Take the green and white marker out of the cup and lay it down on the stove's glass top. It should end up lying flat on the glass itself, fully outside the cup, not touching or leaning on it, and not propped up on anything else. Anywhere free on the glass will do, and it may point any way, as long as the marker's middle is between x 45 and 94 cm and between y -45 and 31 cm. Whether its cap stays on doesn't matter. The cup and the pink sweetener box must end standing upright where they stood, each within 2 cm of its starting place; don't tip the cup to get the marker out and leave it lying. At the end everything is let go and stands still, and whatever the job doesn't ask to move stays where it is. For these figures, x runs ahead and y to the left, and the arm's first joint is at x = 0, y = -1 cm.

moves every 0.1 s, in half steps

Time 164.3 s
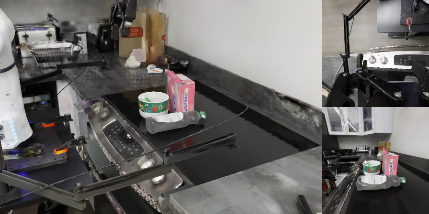C523 R473553492488593465456526586088e364470496

R509514526503502500492
R517528550506504501492
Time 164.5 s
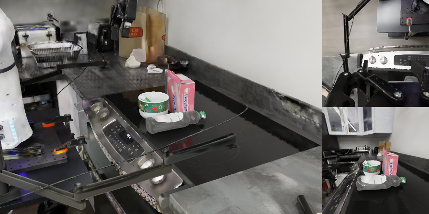C523 R473554493488593466456526586083e365469496

R526542575507506500494
R525536566507504500500
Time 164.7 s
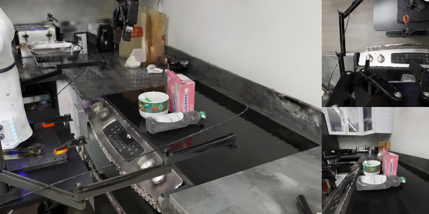C523 R474557498488594467456524587080e367469497

R528538571507506500492
R531538575507508500492
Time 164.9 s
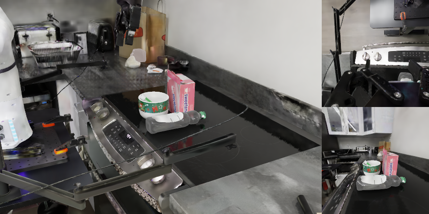C523 R475560502487594469457523587075e370469498

R535540584509508498494
R531530569507506500500
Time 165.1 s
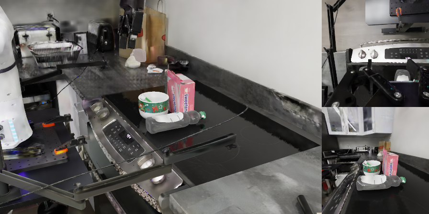C523 R477563507487595470458522588072e373468499

R534532572507508500492
R536534575509508498492
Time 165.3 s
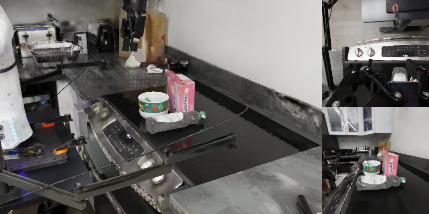C523 R478565511486595471458521588069e376468500

R539540586510508500494
R531532569507508500500
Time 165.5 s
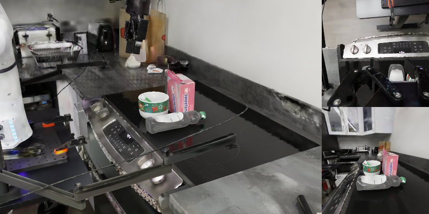C523 R480569517486596474460518590064e380468501

R533534571507508500492
R536538575508508501492
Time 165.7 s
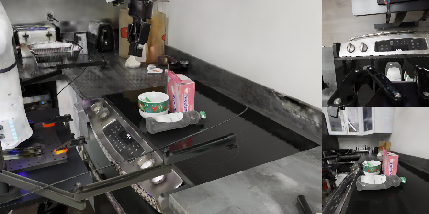C523 R482572521486596476461517590058e383468503

R538542584510508500495
R533534571507508500500
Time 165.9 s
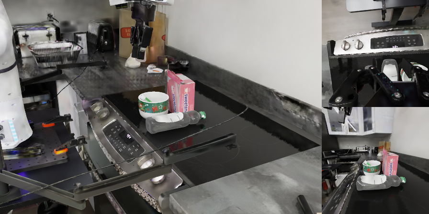C523 R484575526486596478462515591055e387468504

R534538572507508500492
R533540575508508501492
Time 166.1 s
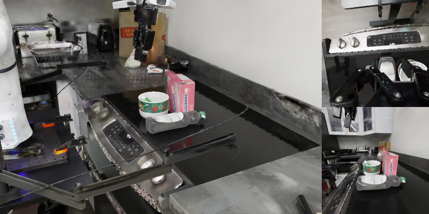C523 R485578531485597479463514592050e390469506

R535546584510508500494
R531536569507508500500
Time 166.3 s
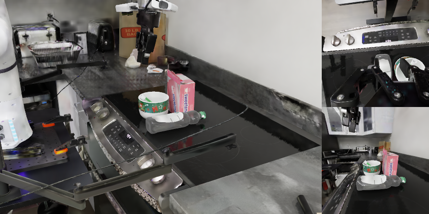C523 R487581536485597482464512592047e394469508

R531540572507508500492
R533544575508508501492
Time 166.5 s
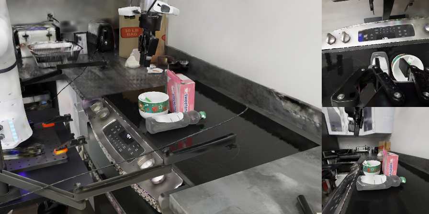C523 R489585540485597483465511593042e397470509

R534550582510508500494
R530540567508508501500
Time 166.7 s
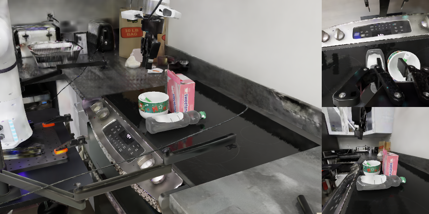C523 R490588545484598485466509594039e401471511

R529546568507508500500
R530550570508508501500
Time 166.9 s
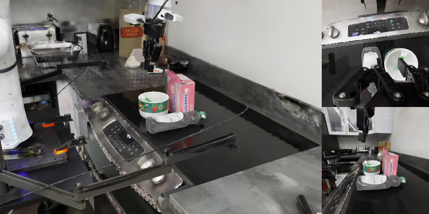C523 R492592549484598487467507594039e404473513

R531554575510508500500
R526546565507508500500
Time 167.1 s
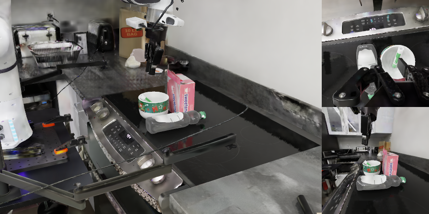C523 R493596553484598489468505594039e407474515

R522546553507508500500
R518542544506508501500
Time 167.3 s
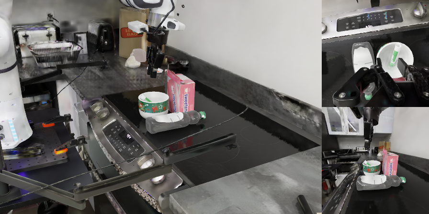C523 R494599556484598490469504595039e410475517

R516538538507508500500
R513534535506506501500
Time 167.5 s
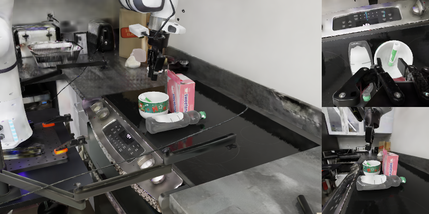C523 R494602558483598491469503595039e412476517

R513528530504506499500
R510522527504506499500
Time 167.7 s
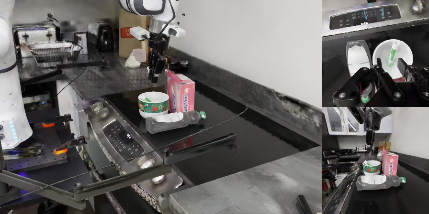C523 R495605559483598492470502595039e414477518

R510518527504506499500
R509516526504504499500
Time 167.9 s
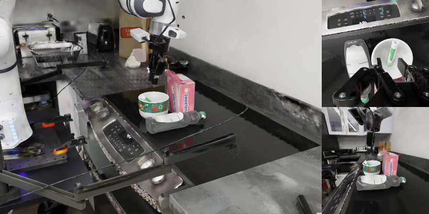C523 R495606560483598493470502596039e415478519

R509514526504504499500
R509516526504504499500
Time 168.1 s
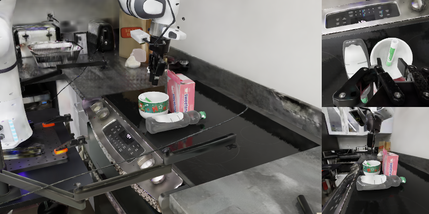C523 R495607561483598493471502596039e415478519

R508510521504504499500
R507506520
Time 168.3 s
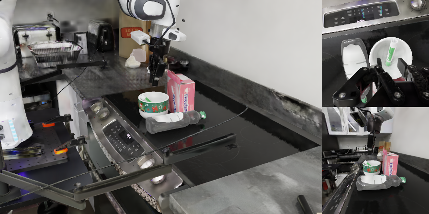C523 R495608561483598494471501596039e416479519

R508502517
R506500515
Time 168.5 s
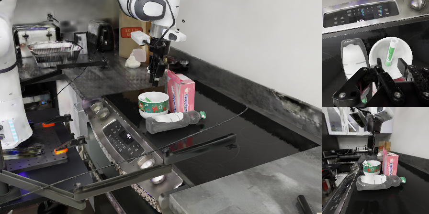C523 R495609561483598494471501596039e416479520

R506498515
R506498515
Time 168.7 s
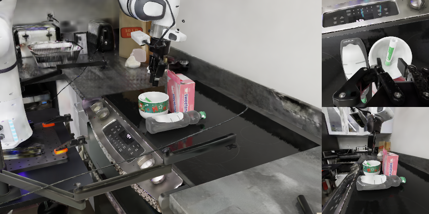C523 R496608562483598494471501596039e416479520

R505498514
R504500509
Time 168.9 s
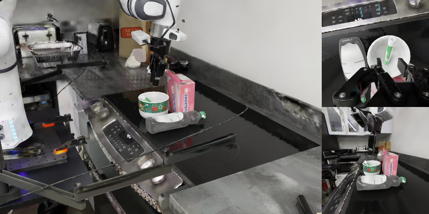C523 R496608563484599495472500596039e416479520

R501502504
hold
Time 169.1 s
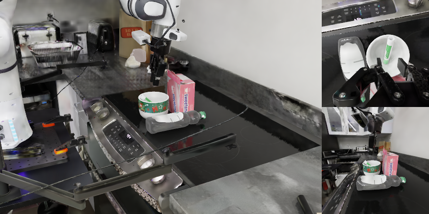C523 R496608563484599495472500596039e417479520

hold
hold
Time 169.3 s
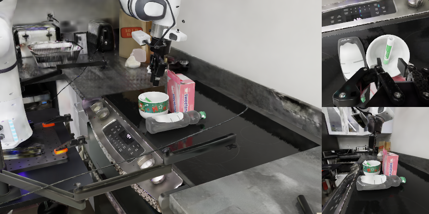C523 R496609563484599495472500596039e417479520

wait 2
R492524509
R480552517500498500500
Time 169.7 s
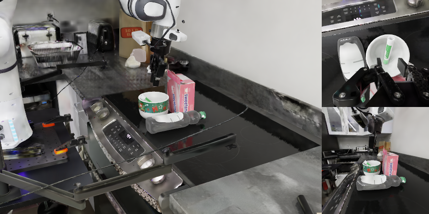C523 R496609564484599496472500596039e417480520

R476562521
R471580514
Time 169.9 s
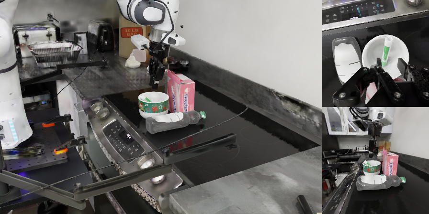C523 R495614566484599496472500596039e419481522

R474588505
R478578497
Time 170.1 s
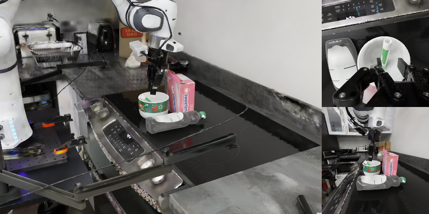C523 R493621567484599495472500596039e421483523

R481572492
R483566490
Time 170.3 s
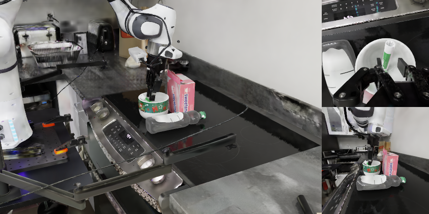C523 R492626567483598495472500596039e424485525

R487544492
R488524494
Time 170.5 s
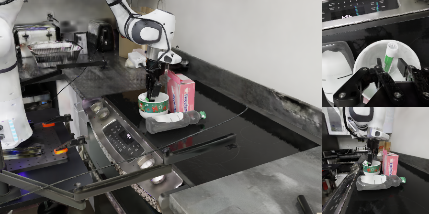C523 R492630566483598495472500596039e425486525

R491508494
R492498496
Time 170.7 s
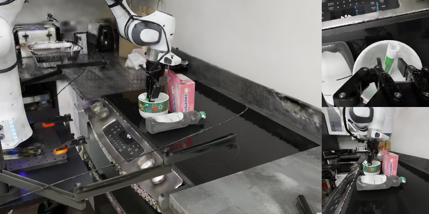C523 R492631566483598495472500596039e426487526

R492496496500498500461
R492496496500498500461
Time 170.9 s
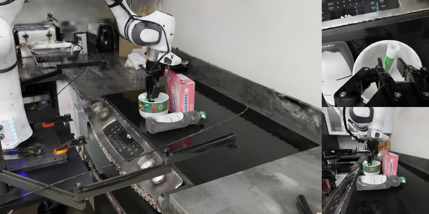C523 R492631566483598495472500596031e426487526

R492496496500498500464
R494496495500498500474
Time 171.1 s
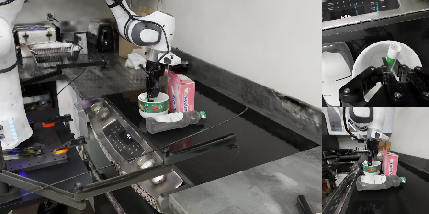C523 R491631566483598495472500596018e426487526

R494496495500498500482
R494496495500498500482
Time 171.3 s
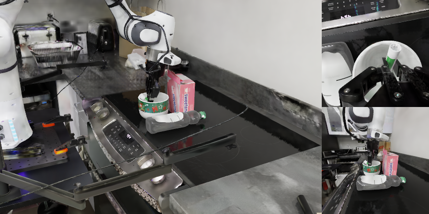C523 R491631566483598496472500596018e426486526

R494496495500498500482
R496496495
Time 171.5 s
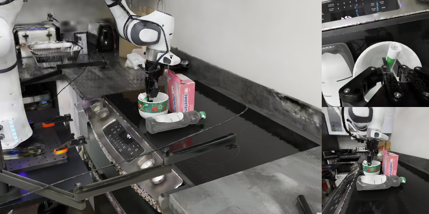C523 R491631566483598495472500596018e425486525

hold
hold
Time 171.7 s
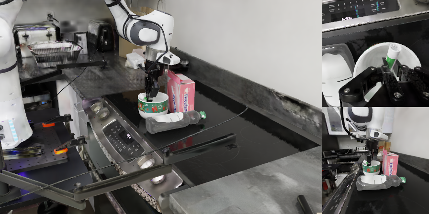C523 R490630566483598495471500596018e425486525

hold
R499478498
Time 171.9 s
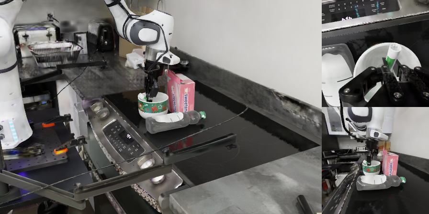C523 R490630566483598495471500596018e425485525

R496454498
R489414496501500492490
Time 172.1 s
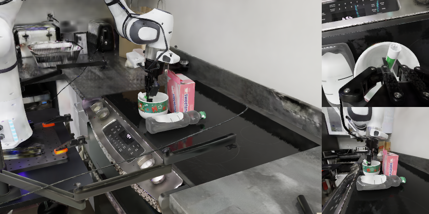C523 R491628566484599496471499596018e423484524

R481384492504500485490
R472368503507500470490
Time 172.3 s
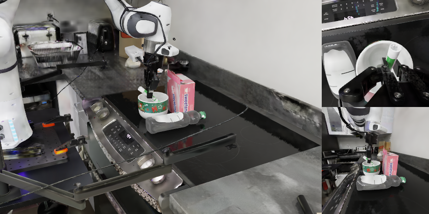C523 R491621566489599498470499595018e418480522

R466364515510500460490
R468404514508502467490
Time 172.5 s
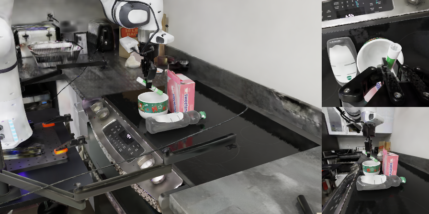C523 R489611568498600501469499595018e409475519

R472444506504502479490
R483478498500504490490
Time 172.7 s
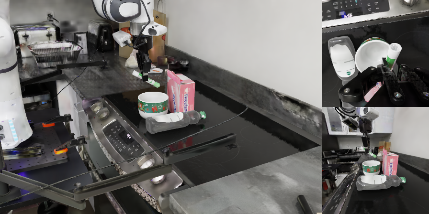C523 R486606569503600502469499595018e403473516

R498496494499504496490
R506502498
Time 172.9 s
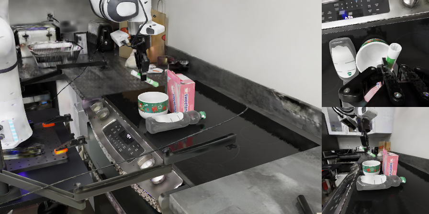C523 R485606568504600502469499595018e401472515

R510502500
R510502500
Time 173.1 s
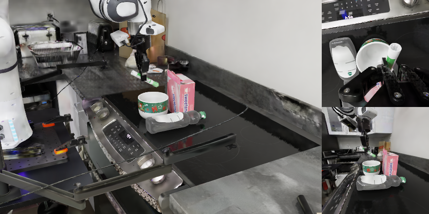C523 R486606568504600502470499595018e401472515

R508502501
R507502502
